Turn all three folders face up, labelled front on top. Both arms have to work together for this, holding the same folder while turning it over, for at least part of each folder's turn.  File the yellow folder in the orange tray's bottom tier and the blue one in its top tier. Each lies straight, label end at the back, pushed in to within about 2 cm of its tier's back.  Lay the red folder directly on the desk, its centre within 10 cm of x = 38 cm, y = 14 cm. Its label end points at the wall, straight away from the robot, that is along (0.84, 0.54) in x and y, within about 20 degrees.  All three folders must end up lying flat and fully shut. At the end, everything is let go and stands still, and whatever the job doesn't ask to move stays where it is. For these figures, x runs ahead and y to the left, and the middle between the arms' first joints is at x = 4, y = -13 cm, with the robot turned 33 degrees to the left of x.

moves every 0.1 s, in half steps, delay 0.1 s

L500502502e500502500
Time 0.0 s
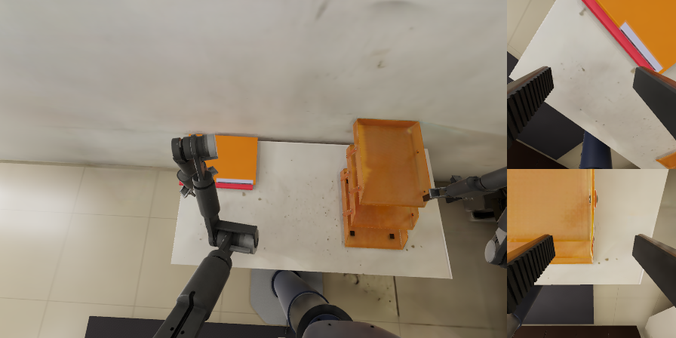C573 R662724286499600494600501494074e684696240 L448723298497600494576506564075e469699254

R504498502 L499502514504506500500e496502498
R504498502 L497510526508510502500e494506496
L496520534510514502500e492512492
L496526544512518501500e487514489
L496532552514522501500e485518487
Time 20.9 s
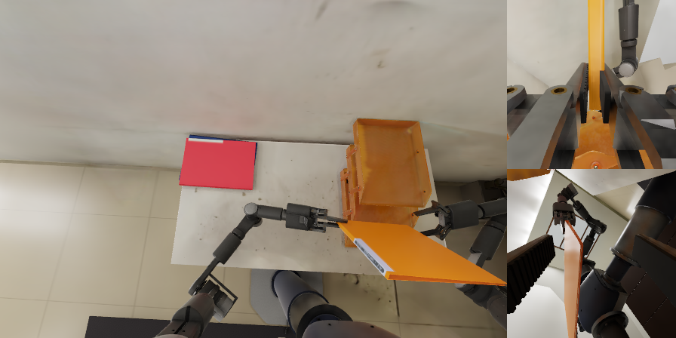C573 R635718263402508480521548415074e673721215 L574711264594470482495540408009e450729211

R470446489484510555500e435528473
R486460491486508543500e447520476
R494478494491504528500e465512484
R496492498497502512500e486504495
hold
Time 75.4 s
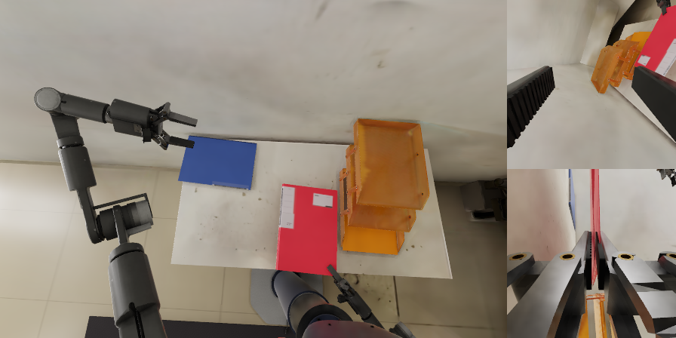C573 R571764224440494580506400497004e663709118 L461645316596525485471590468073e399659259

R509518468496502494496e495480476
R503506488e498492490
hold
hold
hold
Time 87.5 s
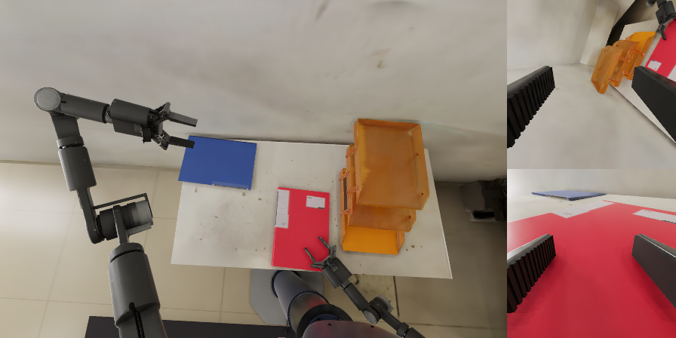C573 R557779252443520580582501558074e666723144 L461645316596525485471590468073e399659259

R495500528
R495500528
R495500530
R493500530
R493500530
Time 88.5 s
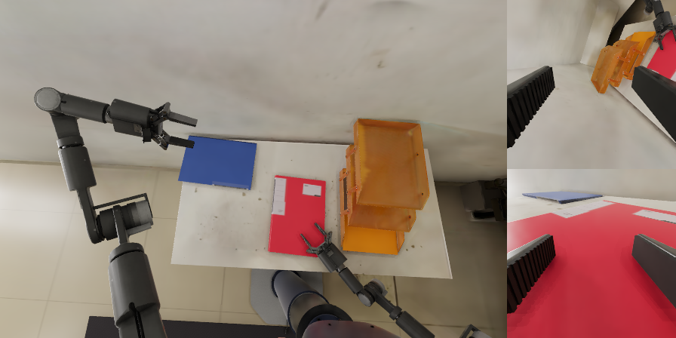C573 R554778266443519580582501558074e663727154 L461645316596525485471590468073e399659259

R502440492514498509500
R504438490517500511500
R502466494508500506500
R500496496
hold
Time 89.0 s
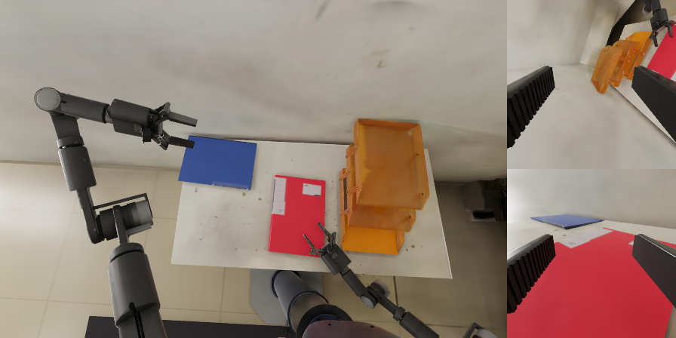C573 R555766265441507581581501559074e667726155 L461645316596525485471590468073e399659259

hold
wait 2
L506504508500498500500e500504500
L521518523498492500500e506518500
L542538542496486498500e512538497
L561556557492482494500e520554495
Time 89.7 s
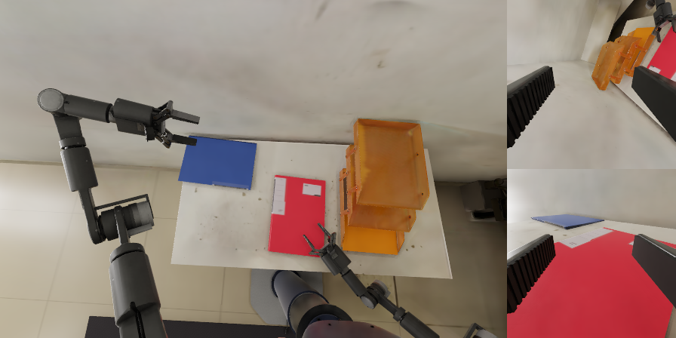C573 R554766265441507581581500559074e667726155 L463647320596525490473590467073e400662259

L573572567490480492500e526568491
L579582575488476491500e527576485
L585590574485472489500e531588477
L583594570485470487500e535596468
L577596563483468485500e534596460
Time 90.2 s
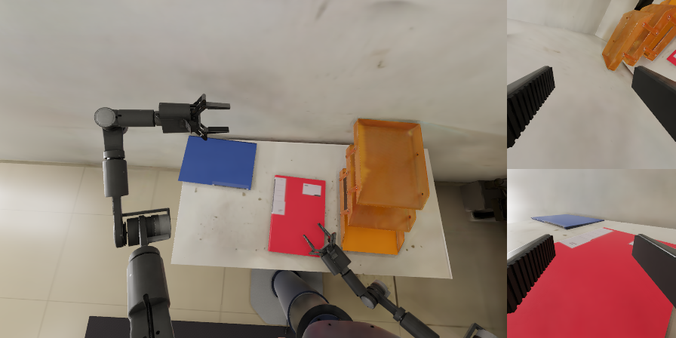C573 R554766265441507581581501559074e667726155 L482666340598517512491588454073e406680255

L570592555483468485500e534592452
L558586543485470483500e534584450
L548574534485472483500e532576449
L535566524485476485500e528564451
L525552517487478487500e524552457
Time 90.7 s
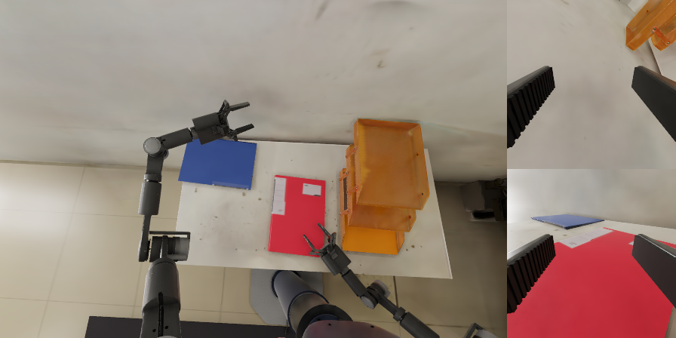C573 R555766265441507581581500559074e667726155 L497686355592506539519581444073e414700244

L516540509490484490500e518540465
L508524502496492494500e511522479
L504510500e504508492
L502504500
hold
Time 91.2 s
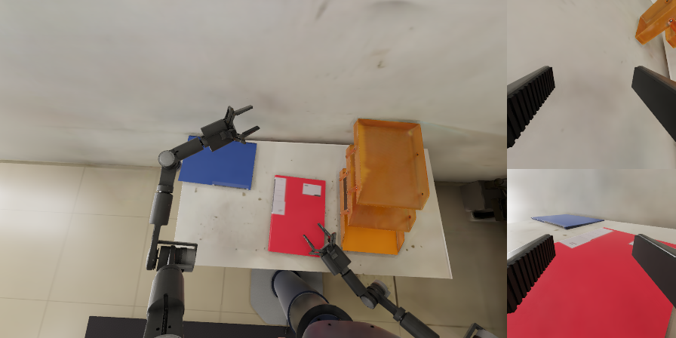C573 R555766265441507581581500559074e667726155 L500693357588503548530576442073e418708237

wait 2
L496506504496496498500e500504494
L487524515489488488500e503516482
L473554527479478477500e508530464
L458592536469470471500e514540447
L439630535461462468500e517548433
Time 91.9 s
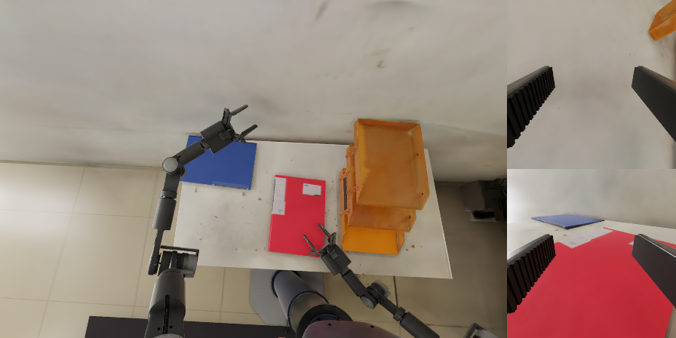C573 R555766265441507581581500559074e667726155 L495699362581498559546565439073e419712231

L421668525450454464500e520552417
L410702504444450464500e520550409
L405722480445450468500e520544407
L410728454447456474500e518534413
L423704439453462482500e515526425
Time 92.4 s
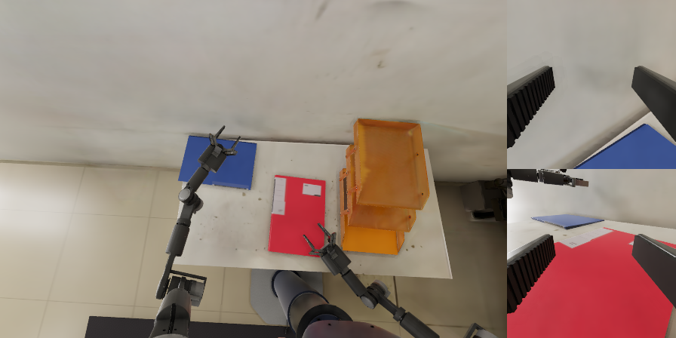C573 R555766265441507581581500559074e667726155 L471746365548512587585518451073e423723212

L441662439461470488500e511518441
L468600453476484491500e508510464
L491538480492496496500e503504486
L498508496
hold
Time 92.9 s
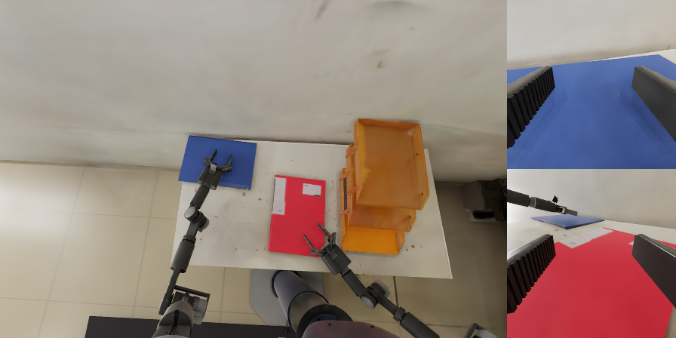C573 R555766265441507581581500559074e667726155 L460775355533529590594499465073e426727200

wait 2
L500502500
L500504500
L498506500
L500506500
L500504500
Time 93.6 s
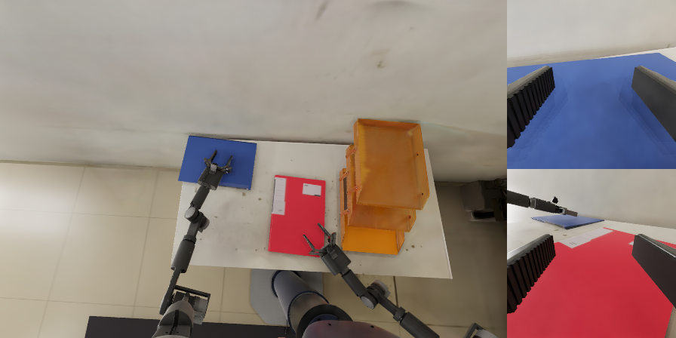C573 R555766265441507581581500559074e667726155 L460776355533530589594499465073e426727200

L500504500
L500506500
L500506500
L500504500
L500504500
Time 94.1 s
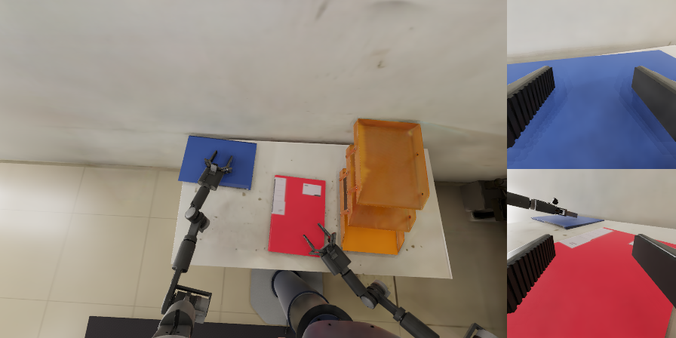C573 R555766265441507581581500559074e667726155 L460778355533530589594499465073e427727200

L500506500
L500506500
L500504502
L500504502
L500504500
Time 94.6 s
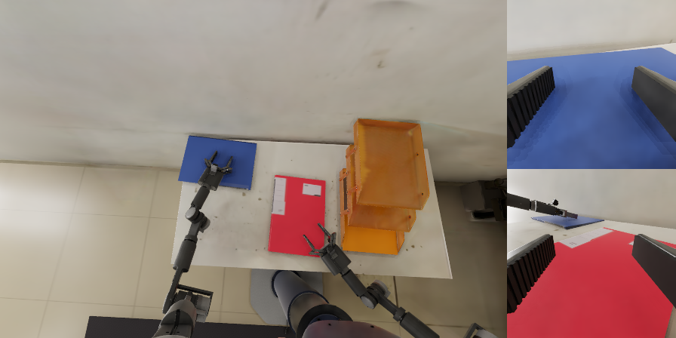C573 R555766265441507581581500559074e667726155 L460779355534530589594499465073e428728201

L500504500
L500504500
L500506500
L500500500
L500500500
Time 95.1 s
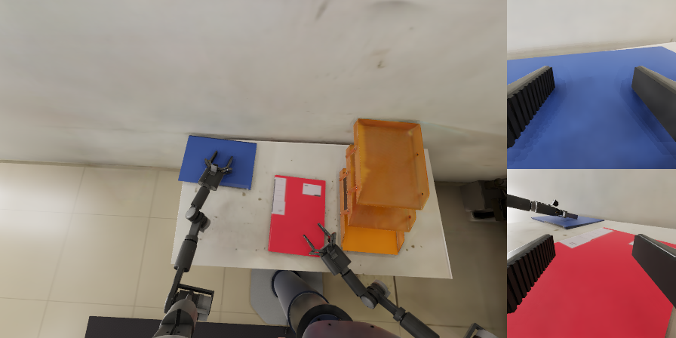C573 R555766265441507581581500559074e667726155 L460779355534529590594500465073e429728201

hold
hold
L500504500
L500508500
L492506490
L485502483
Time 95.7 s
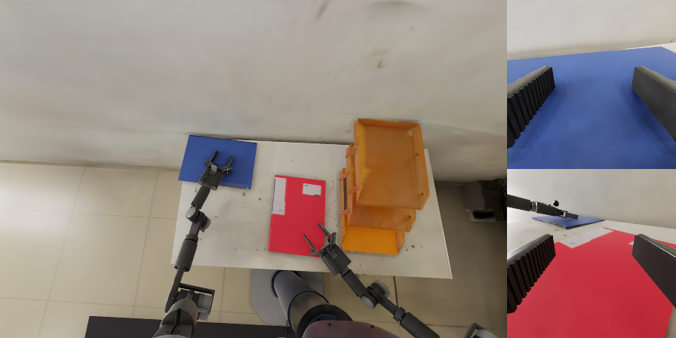C573 R555766265441507581581500559074e667726155 L460779355534529590594500465073e430728201

L481504477
L479504477
L479504477
L479504475
L479504475
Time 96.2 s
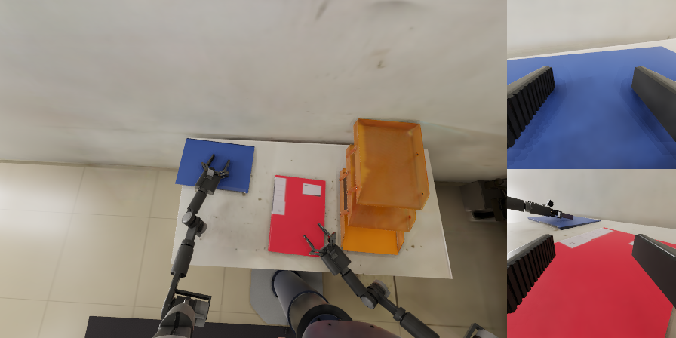C573 R555766265441507581581500559074e667726155 L456779350534528590594500465073e427728196

L479504477
L479504477
L479502477
L479502477
L481504477
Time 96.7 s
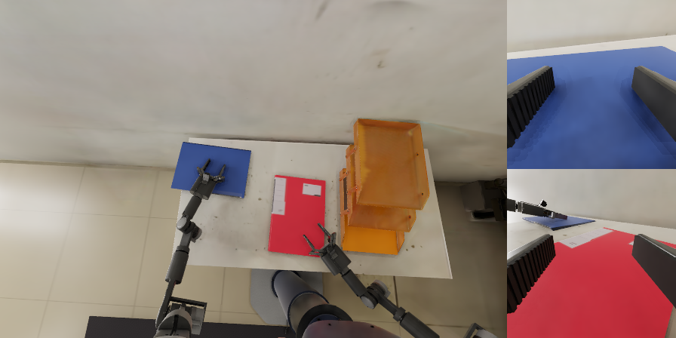C573 R555766265441507581581500559074e667726155 L451779344534528590594500465073e424727191

L481504475
L479504477
L479504477
L479504475
L454478460507502516500
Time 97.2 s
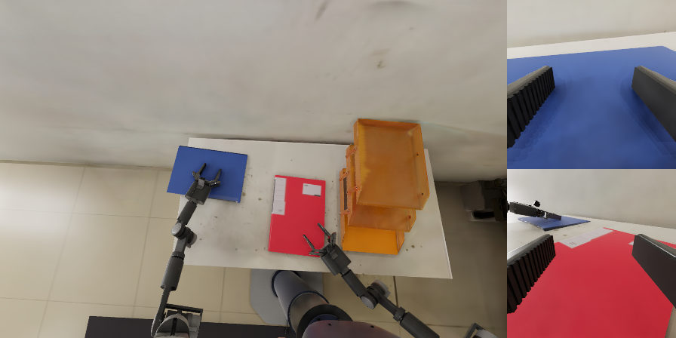C573 R555766265441507581581500559074e667726155 L446779338534528590594500465073e421726184

L428452445513504531500
L417444440516502535500
L419444437518502535500
L421446435515504533500
L419446437515502533500
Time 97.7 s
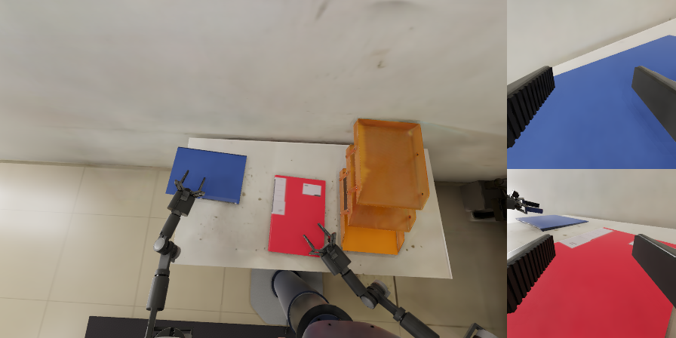C573 R555766265441507581581500559074e667726155 L430768326529526592590526464073e416723170

L419446439515502533500
L419444439515502533500
L419444439516504535500
L415444442515502533500
L450468464509500520500
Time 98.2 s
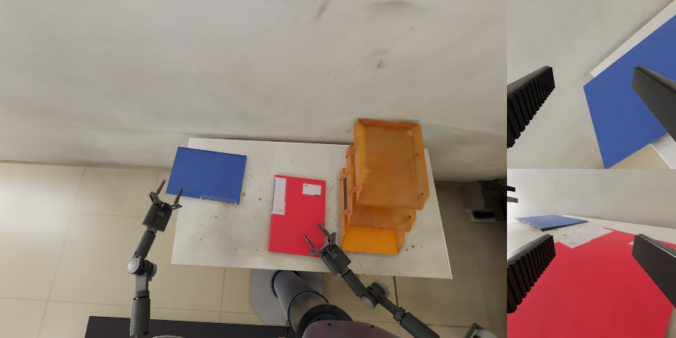C573 R555766265441507581581500559074e667726155 L407751309525519595572561468073e414717154

L486494491
hold
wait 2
L496504498e500500502
L490510498500502506500e502504506
L480520501503502514500e505508514
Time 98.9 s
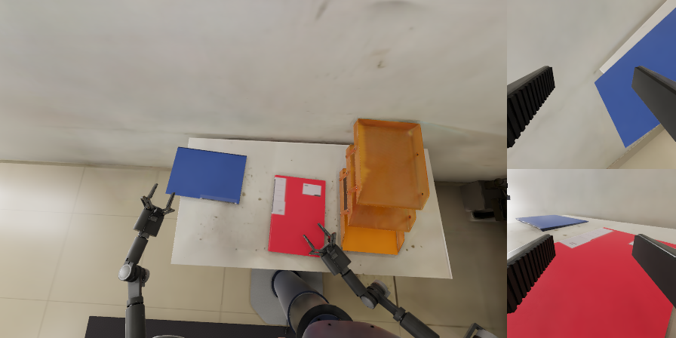C573 R555766265441507581581500559074e667726155 L403749306524519595568567469073e414716152

L468528503505502520500e509512520
L464536500505502522500e511516528
L458542500507502526500e513518531
L458546498507504528500e516518537
L460548496507504528500e516520543
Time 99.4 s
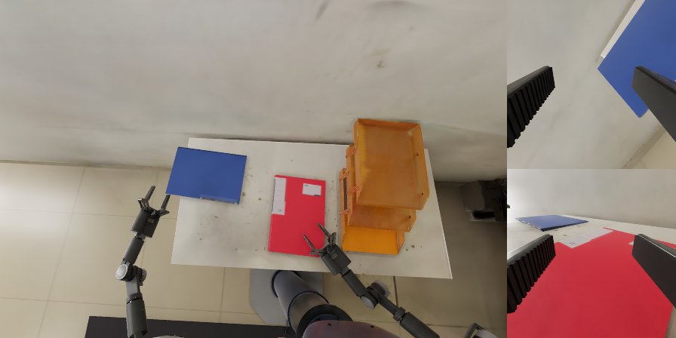C573 R555766265441507581581500559074e667726155 L395757305524519595553580471073e416719157

L462550496509504528500e518520545
L470552493511504528500e518518549
L478548493513504525500e520518551
L490546492513502523500e522516549
L500540494515502521500e522514551
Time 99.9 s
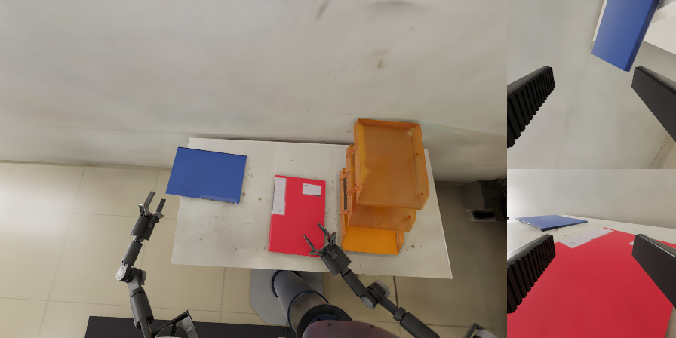C573 R555766265441507581581500559074e667726155 L387772302524516596524594478073e421724170

L508534496515504519500e520512551
L516530497515502517500e518510551
L520522501515500513500e518508543
L524518501515500511500e514506541
L524514501512500509500e512504538
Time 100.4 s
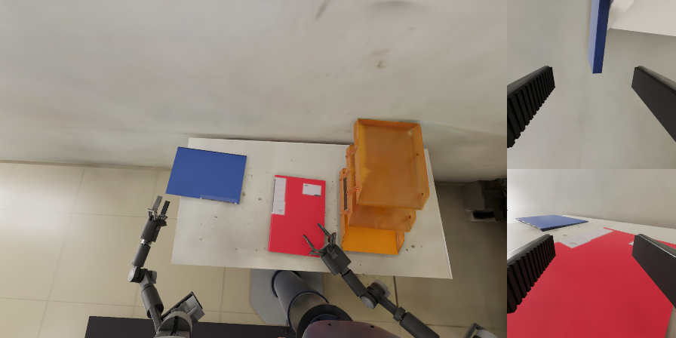C573 R555766265441507581581500559074e667726155 L392780301525507597506599491073e426727181

L524508503512500507500e509502532
L518502503510500504500e507502524
L510500504e505500514
Le502500504
hold
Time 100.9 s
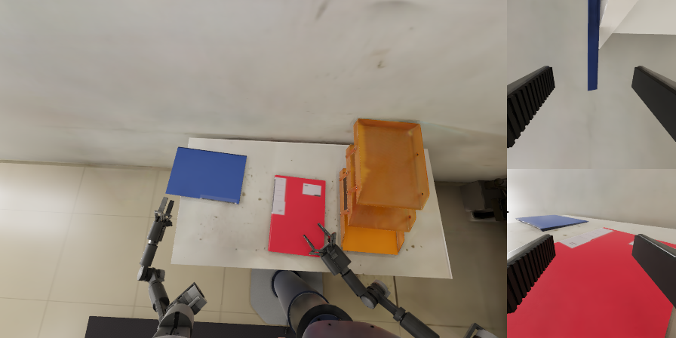C573 R555766265441507581581500559074e667726155 L396781301525500597501600499073e428727188

hold
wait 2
L504502510500500502476
L507500522500500502476
L507498530500500500483
L507498530
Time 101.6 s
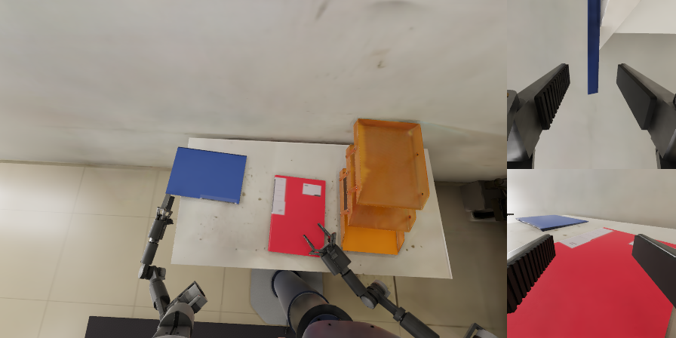C573 R555766265441507581581500559074e667726155 L397781304525500597501600499047e428727189

L507500528
L507500528
L507498530
L505498522
L502498510502500500460
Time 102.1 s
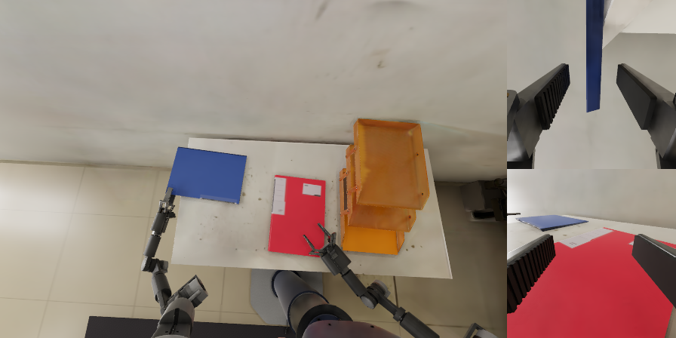C573 R555766265441507581581500559074e667726155 L399781311525500597501600499048e429727194

L502500504500500500460
L500500502500500500463
L500498500500500500483
L500500500500500500491
L500500500500500500491
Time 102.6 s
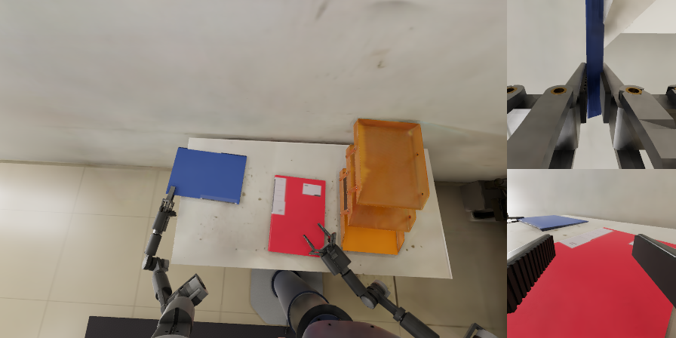C573 R555766265441507581581500559074e667726155 L399781312525500597500600500009e429727195

L498500500500500498491
L500464500
L500430500
L533432485492512494491
L565446473483524487491
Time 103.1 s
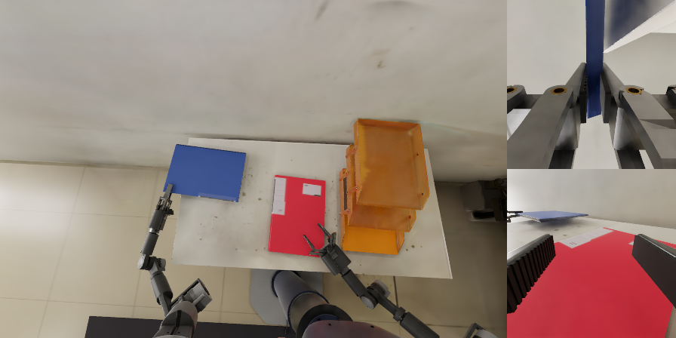C573 R555766265441507581581500559074e667726155 L400772312527501596503600498009e432728189

L571450469483528487491
L571454471483530487491
L569454471481530485491
L569452471481528485491
L569452471481528487491
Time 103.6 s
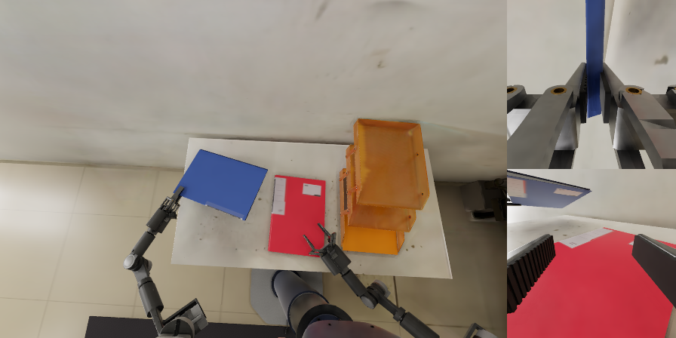C573 R555766265441507581581500559074e667726155 L419759305551510585516596479009e427727175

L571450473481530487491
L569450473481530485491
L569450473481530485491
L567450475483528485491
L567450475483528485491
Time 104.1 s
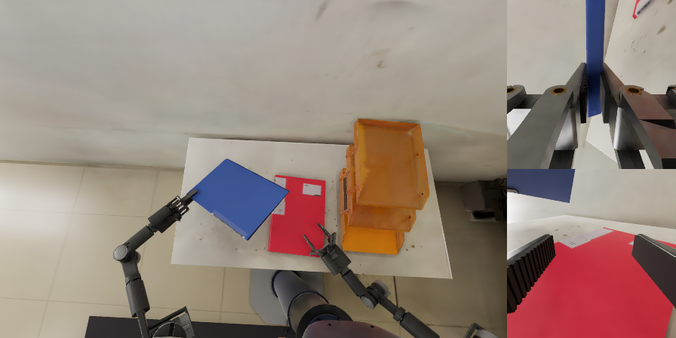C573 R555766265441507581581500559074e667726155 L438746298574514566522587457009e416723173

L569448475481530485491
L567448475483528485491
L567448475483528485491
L567450475481528485491
L567448477483528485491
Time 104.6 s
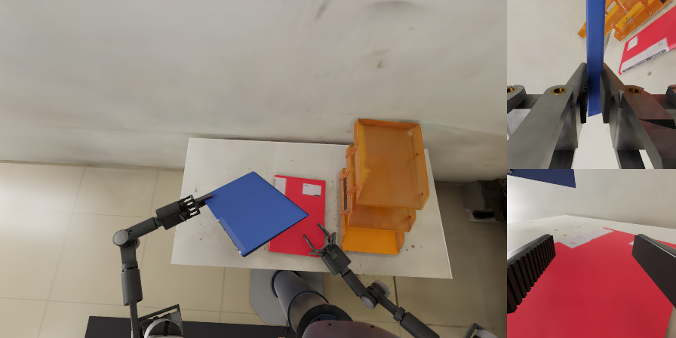C573 R555766265441507581581500559074e667726155 L456732291590510542521574436009e408719180

L567448477483528483491
L569446477483530483491
L569446477483530483491
L569446477483528483491
L569446477481528483491
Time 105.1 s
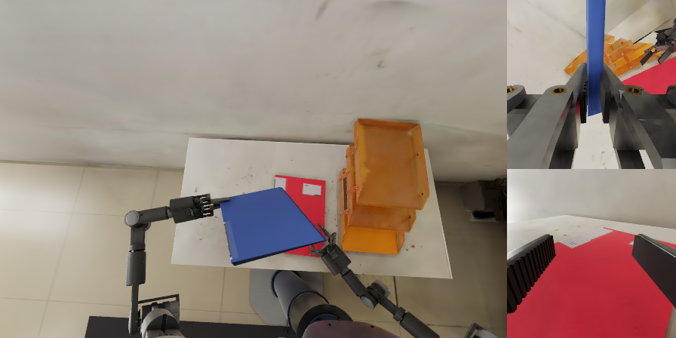C573 R555766265441507581581500559074e667726155 L475718284599500515513559420009e406718192

L569446475481528483491
L569446475483528483491
L569446477483528483491
L569446477483530483491
L539470486492518490491
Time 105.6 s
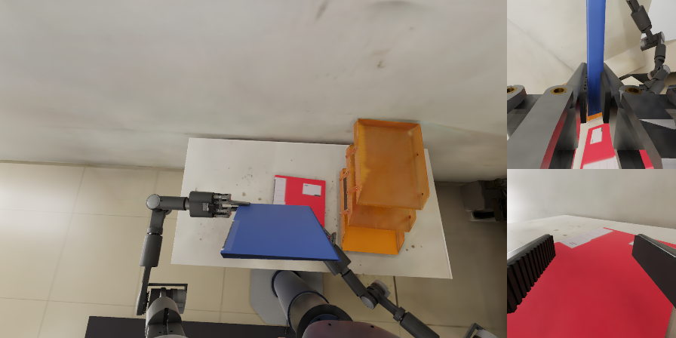C573 R555766265441507581581500559074e667726155 L493704277598484491498542409009e409719204

L512492499
hold
hold
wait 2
L518506501e508506498
L570520507496498500491e532516503
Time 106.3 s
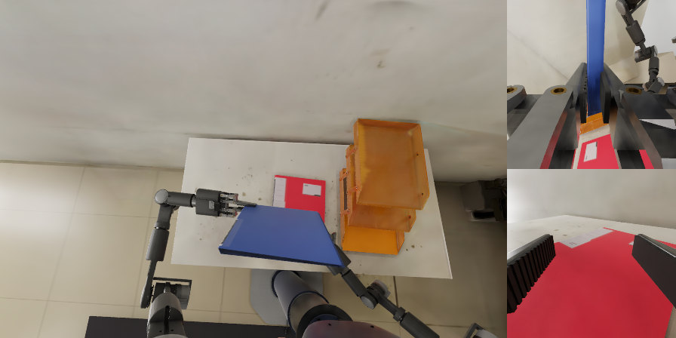C573 R555766265441507581581500559074e667726155 L497702277597481486495540409009e414720208

L634534508492500500491e560526507
L690536498492502498491e587534514
L724526486e605534515
L741508467e617530515
L734484454502504498491e617522515
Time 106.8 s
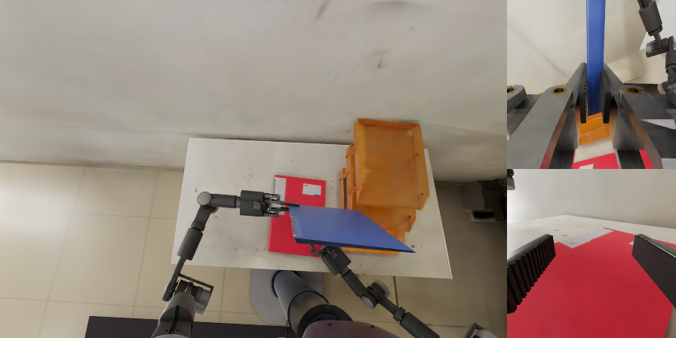C573 R555766265441507581581501559074e667726155 L540711277598482489496535407009e431726210

L708464449506504498491e609512513
L660454453508502496491e587506510
L595464468506500496491e554502506
L535484484e522500501
L508496496
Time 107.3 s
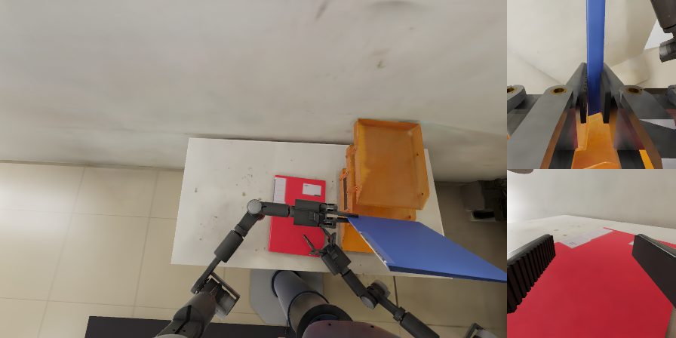C573 R555766265441507581581501559074e667726155 L581704268597481487495540408009e452729213

hold
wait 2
R504490502508500496500e502500500
R516462505527502485500e500498490
R530432505551504470500e499494472
R538412494566506455500e496490458
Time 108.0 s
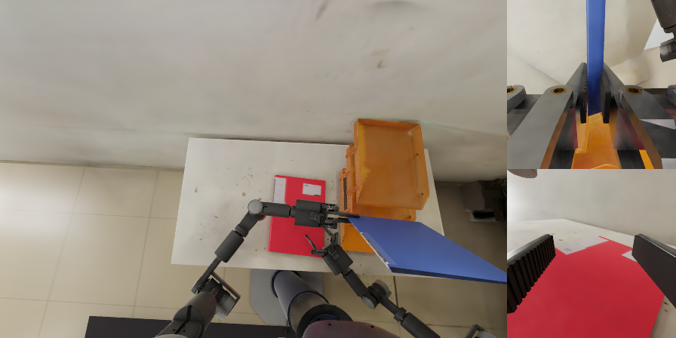C573 R557760266442499582581484557074e667726153 L581704268597481486495540409009e452729213

R541402480578510447500e498486450
R538402464582510442500e496484448
R528418453576510443500e498484450
R520432445570510449500e498484456
R512458451552506462500e499486466
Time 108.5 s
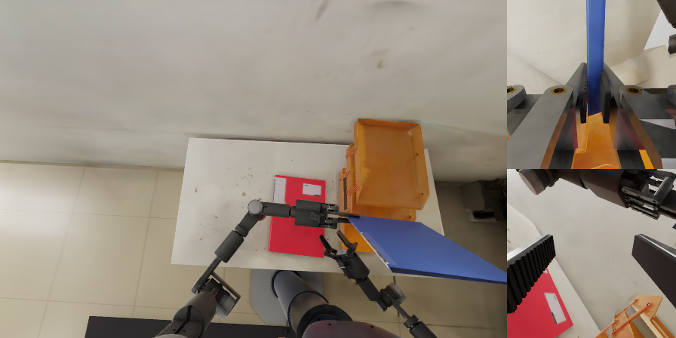C573 R565736259441472576560422518074e666723142 L581704268597481486495540409009e452729213

R507480468531504477500e499490478
R503494488510502492500e500496490
hold
hold
hold
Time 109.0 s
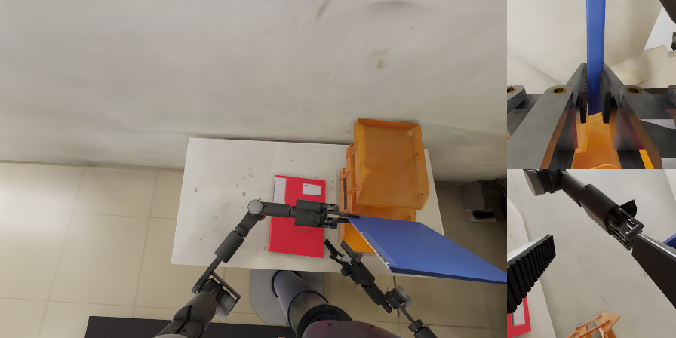C573 R566730251437465570543410494074e666721137 L581704268597481486495540409009e452729213

hold
R506496506504500498500e502502504
R523488515518502493500e505506514
R543476528533506485500e511512530
R560466541547508478500e518514543
R574454543559508473500e523518557
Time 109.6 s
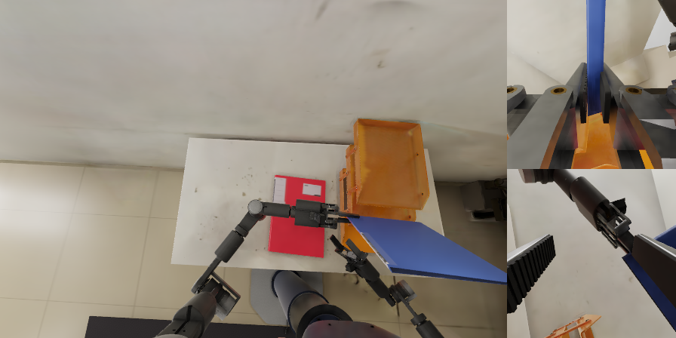C573 R572726255436458564536410476074e668722142 L581704268597481486495540409009e452729213

R586446544569510469500e527516567
R596442540577512465500e531516577
R602442534582512462500e534512585
R603446525584510460500e536508589
R605452519584510460500e538502592
